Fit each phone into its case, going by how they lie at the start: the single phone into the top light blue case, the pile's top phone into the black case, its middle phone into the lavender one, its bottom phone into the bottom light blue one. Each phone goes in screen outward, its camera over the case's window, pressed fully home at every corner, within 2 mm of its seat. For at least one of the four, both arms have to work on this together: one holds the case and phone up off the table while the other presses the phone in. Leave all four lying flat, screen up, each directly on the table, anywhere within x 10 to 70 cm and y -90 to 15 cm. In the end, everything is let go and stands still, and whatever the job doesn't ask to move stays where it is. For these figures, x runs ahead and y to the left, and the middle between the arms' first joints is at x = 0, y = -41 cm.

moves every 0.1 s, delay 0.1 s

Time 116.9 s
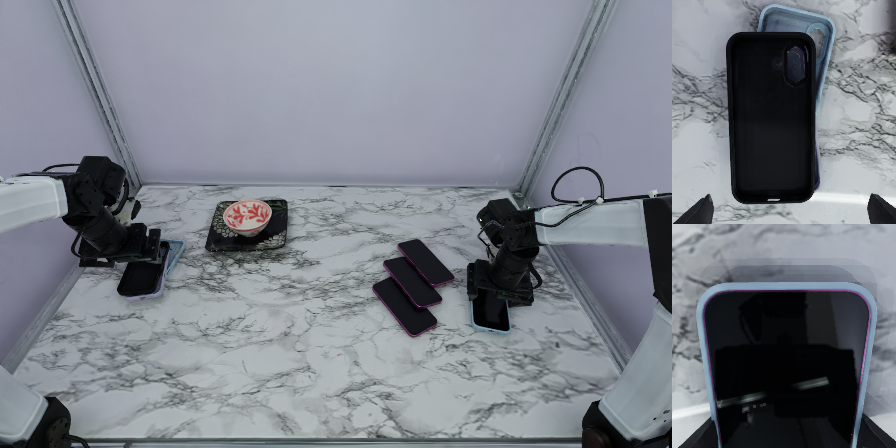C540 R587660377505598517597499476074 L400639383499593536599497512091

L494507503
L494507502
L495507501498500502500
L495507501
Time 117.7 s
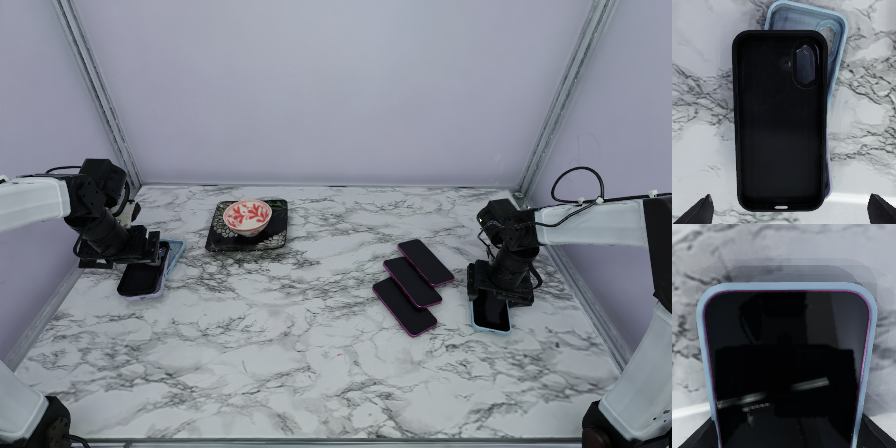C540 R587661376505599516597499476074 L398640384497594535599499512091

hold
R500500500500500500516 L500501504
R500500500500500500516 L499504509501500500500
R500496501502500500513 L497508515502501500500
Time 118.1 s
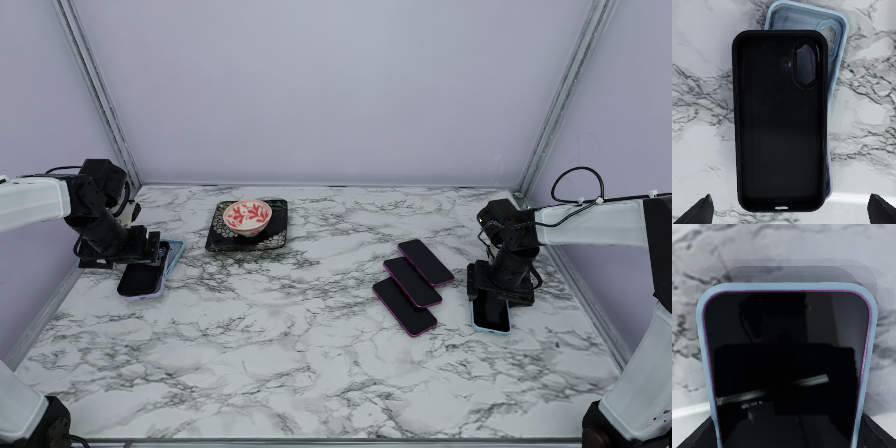C540 R587661376505599516597499476082 L398641384497594535599499512091

R500493502503500501500 L495510521
R499482505507500502500 L495509523503502501500
R499471507511500502500 L496507523503502500500
R493466514514496504500 L498503522504502500500
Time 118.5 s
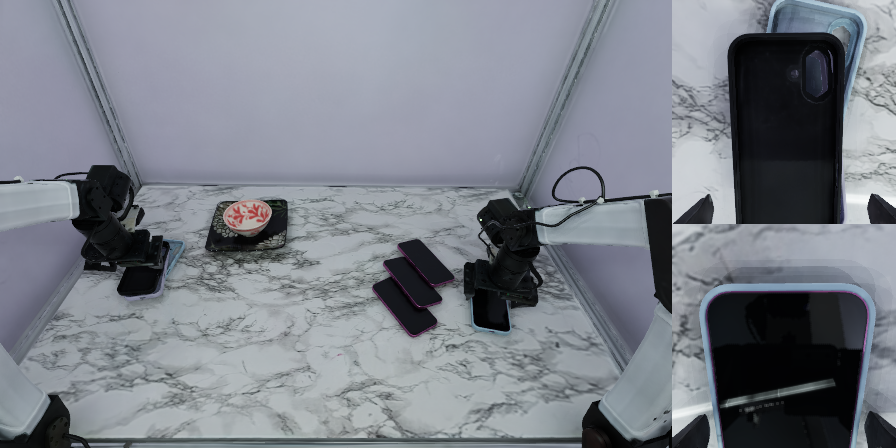C540 R587659377505598518597499476089 L396647387496594533599500511091

R487468518514492504500 L498501520504501500500
R478481523513485504500 L498500516504501500500
R469489530512479504500 L499501514504501499500
R462490536513474505500 L499500511503500499500
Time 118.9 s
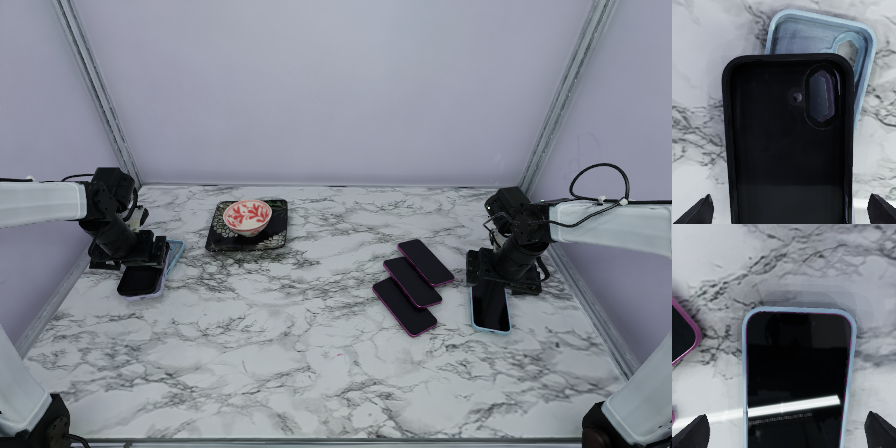C540 R585652380502596528598504482089 L396650391496594534600501510091

R458491540513472505500 L500501510503500499500
R458492540513472506500 L501502507
R459492538513473506500 L501503506
R461490535513474506500 L501504504
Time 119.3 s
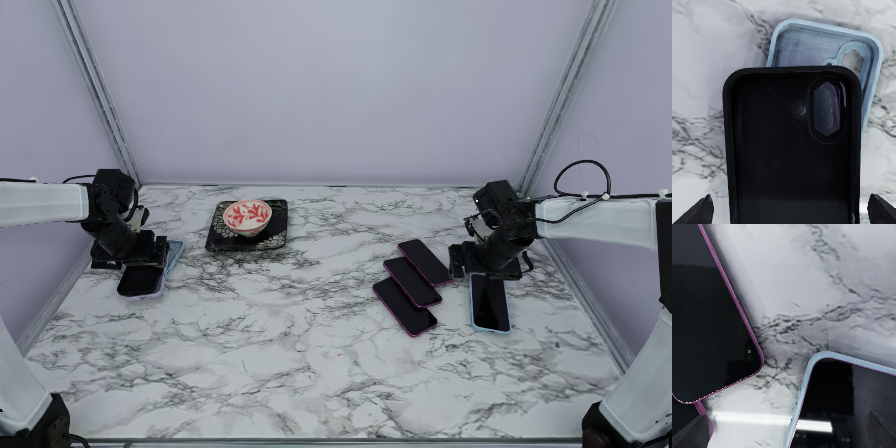C540 R576652389491594534600507505089 L395651393496593535599501510091

R462489532513475506500 L501506502
R470489525511481505500 L501506500
R473489522510483505500 L501506498
R474490520509484504500 L502504497
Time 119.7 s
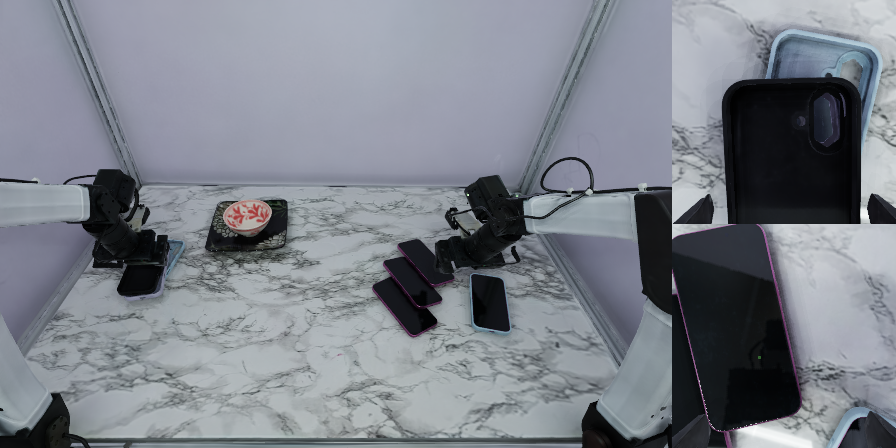C540 R569652395482591538597509524089 L395651394495593537600501510091

R474491520509485504500 L502504496
R475492520509485504500 L502504496
R478493517508487505500 L502503497
R480493516507488505500 L502502498
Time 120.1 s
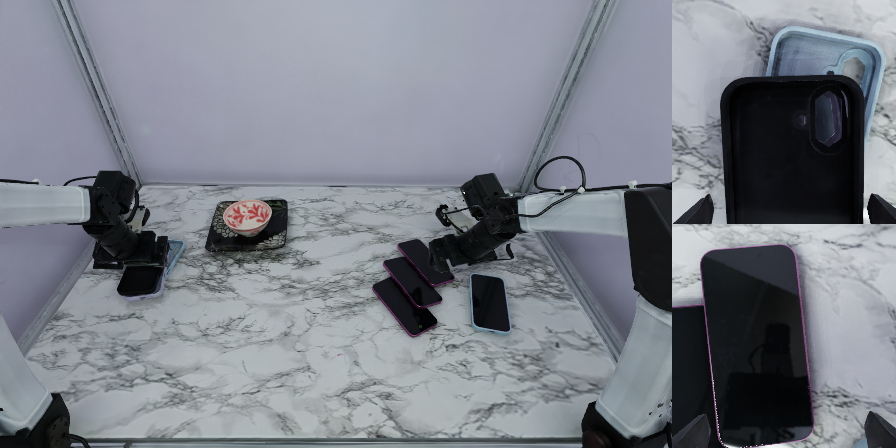C540 R566653398476589539593509536089 L395652394495593537599501510091

R482493515507491504500 L502502498
R483493515506494504500 L502502498
R484495515506496504500 L502501498
R484495515505496504500
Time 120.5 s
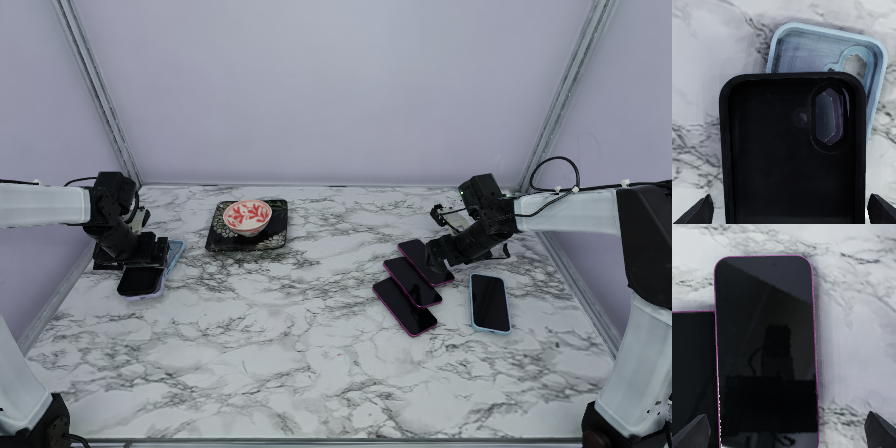C540 R564653400474588539591509540089 L395652394495593536599501510091

R484497513505496504500
R484497511504496504500
R485495510504497504500
R486494509504497504500
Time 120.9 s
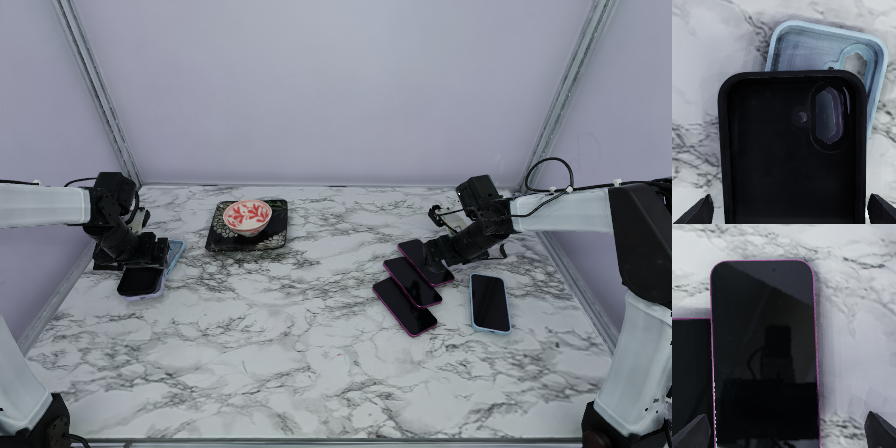C540 R563655401474588539591509540089 L395653393496593536600501510091

R486493509505497504500
R487492509505497504500
R487492508504497504500
R487493507504497503500
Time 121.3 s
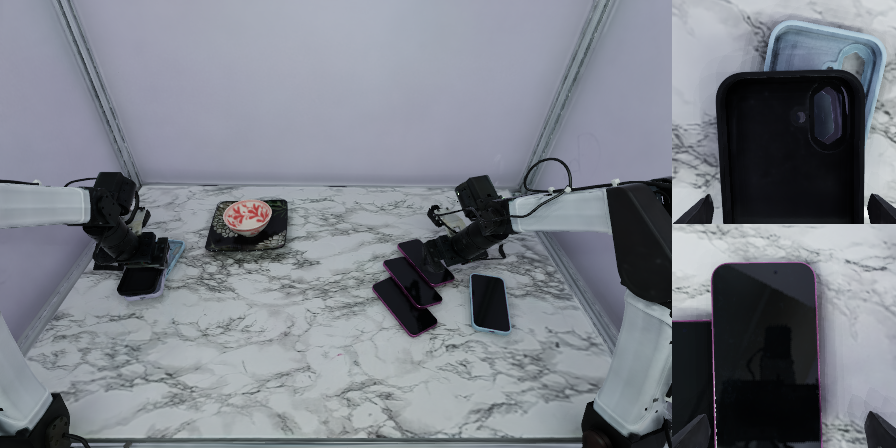C540 R563655401473588540591509540089 L395653393496593536600500510091

R489494507503497503500
R492495506503498502500
R496497504
R499499502
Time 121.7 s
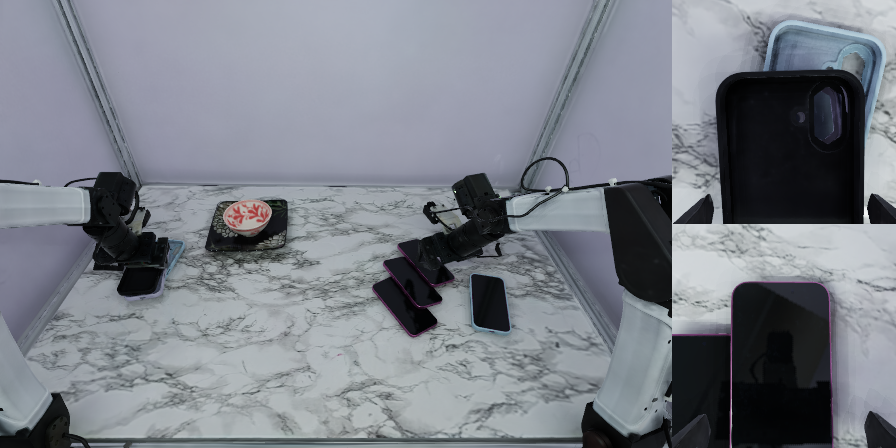C540 R560653403470586541590511543089 L395653393496593536600500510091

hold
hold
hold
R499502502 L500500500499500500474
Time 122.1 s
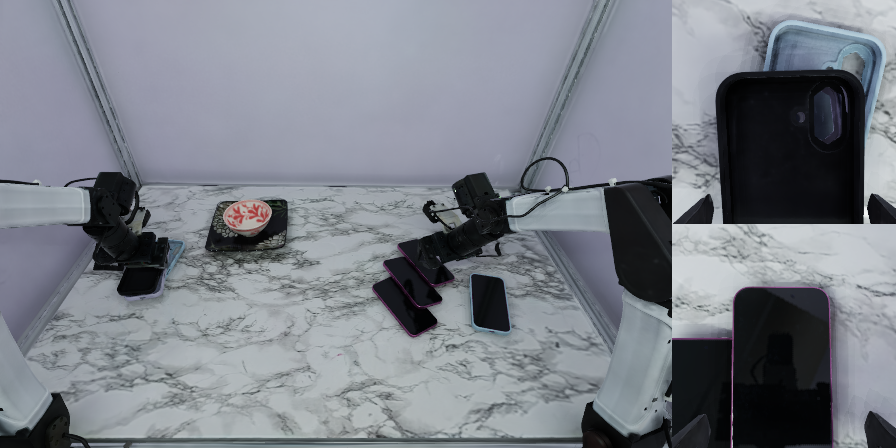C540 R560653403470586542590511543089 L395653393496593536600500510091

R497503505 L500500500499500500474
R496506507501500500500 L500500500499500500483
R495507507 L500499500499500500491
R496507506 L500499500499500500491
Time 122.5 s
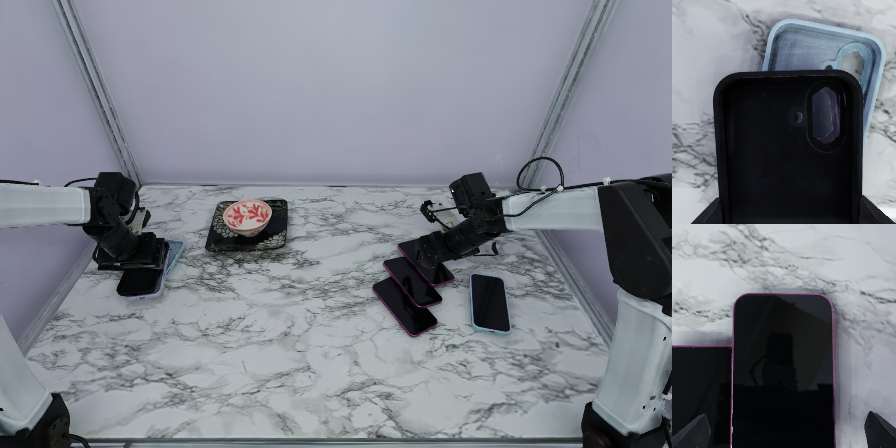C540 R558655405469586542589511544089 L395653393496593536600500510075

R497507505 L500499500499500500491
R498505505 L500495501501500500490
R498505504 L500491502502500501490
R499505504 L500480504506500501490
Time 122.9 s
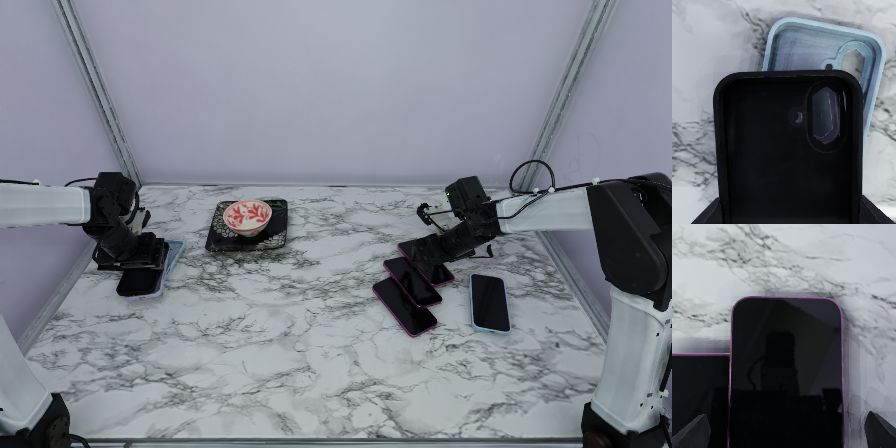C540 R557657405469585542589511544089 L395653393496593536600500510075

R499506503 L500468506510500501490
R500506502 L510464501510500500490
R500506501 L521464498509500500490
R501505500 L533477491505500500490
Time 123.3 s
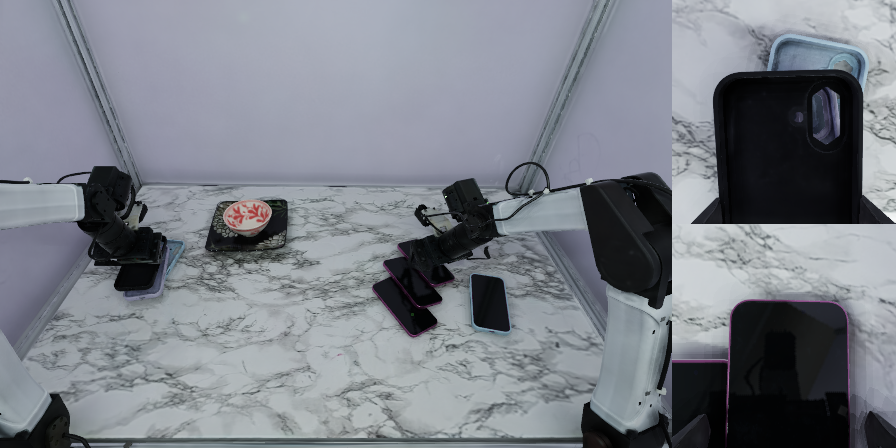C540 R556658406469585542589510545089 L396647393496591540600500510074

R502505498 L541490485
R503505497 L540499482
R504505497 L537502480500497501490
R504506496498502499500 L535501480500496501490
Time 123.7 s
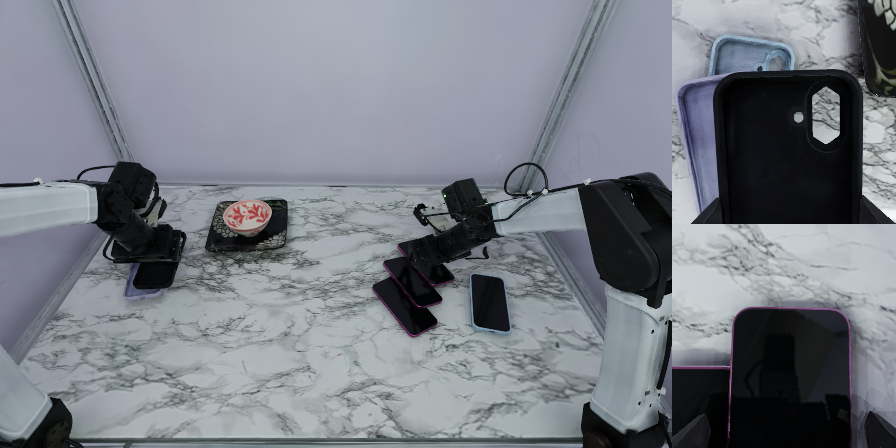C540 R556658407468584543589510545089 L410644390499591542600499505074

R504506496497502499500 L535500482501496501490
R504506496497502499500 L535500482502496502490
R504506496498502499500 L534500481502496502490
R504505496 L534501481502496502490
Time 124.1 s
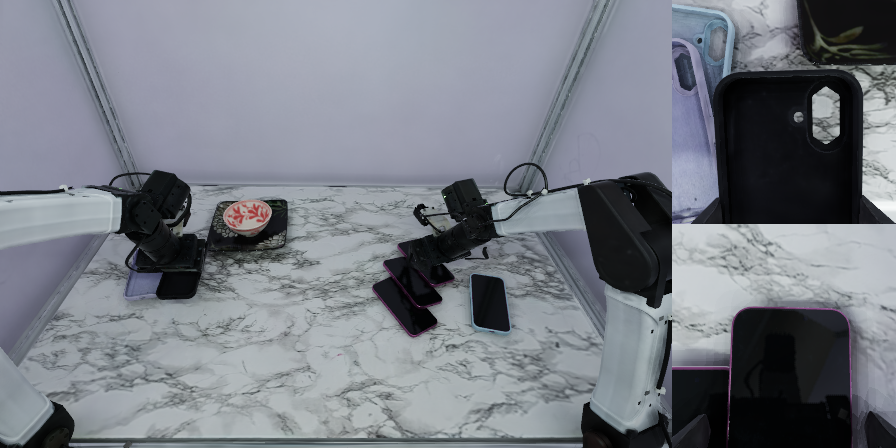C540 R556658407468584543589511545089 L423645385499592540600499504074

R504504496 L533500482502496501490
R503502498 L533501482501495501490
R502502498 L533502483501495502490
R502502498 L534502484501495502490
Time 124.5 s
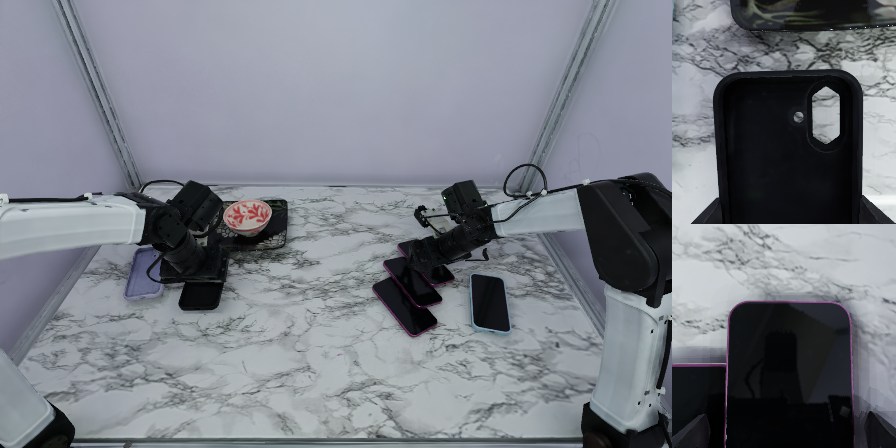C540 R556659406469585543589511544089 L436645378500592540600499503074

R502501498 L536502487501496502490
R502501498 L536502489502496502490
R502501498 L536502489502496502490
R502501498 L536502488502496502490
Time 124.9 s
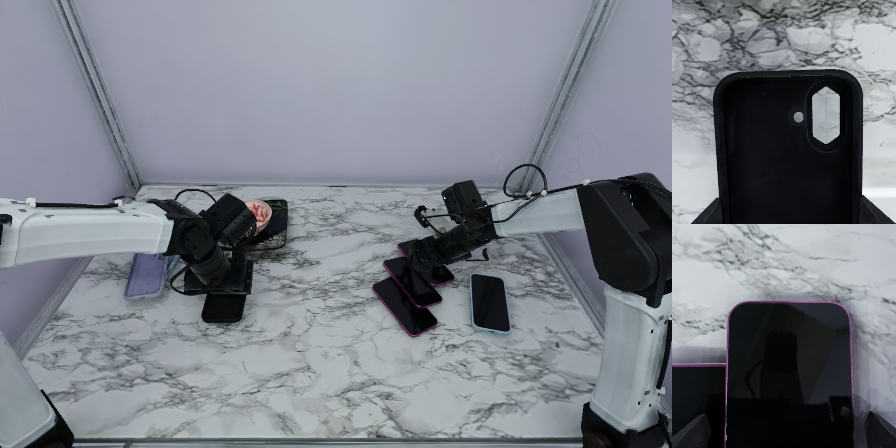C540 R556659406469585543589511543089 L449646373500593538600499502074

R502501498 L536502488502496502490
R502501498 L537502488502496502490
R501501498 L536502488502496502490
R501501498 L536502487502496502490
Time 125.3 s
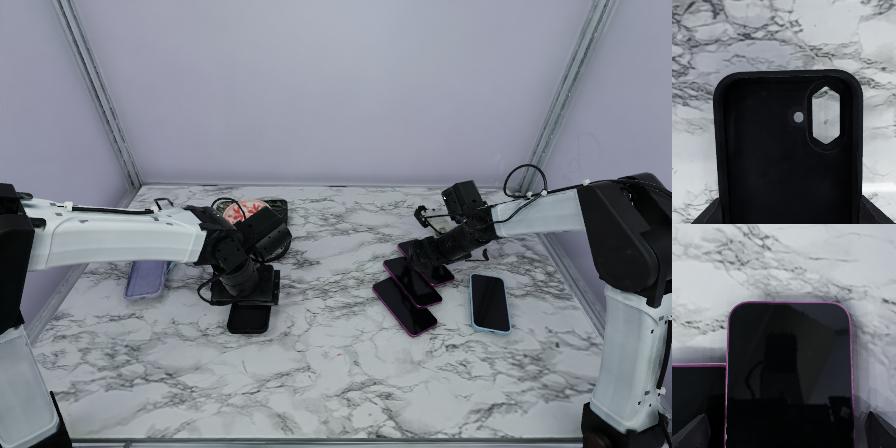C540 R556659406469585543589511544089 L462648368500593537600499501074

R501501498 L535503487502496502490
R501501498 L536503487502496502490
R501501498 L536503487502496502490
R501501498 L536503486502496502490
